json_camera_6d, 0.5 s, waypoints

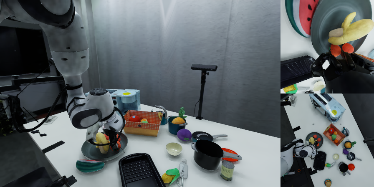R -131 275 742, 11 83 55, -22 -52 83, 43. Camera 499, -5 -96 -27
{"arm": {"position": [-0.131, 0.275, 0.742], "rotation": [-0.969, 0.211, -0.129, -0.223, -0.517, 0.826], "gripper": 0.043}}

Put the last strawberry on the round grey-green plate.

{"arm": {"position": [-0.133, 0.257, 0.730], "rotation": [-0.970, 0.209, -0.125, -0.218, -0.518, 0.827], "gripper": 0.061}}
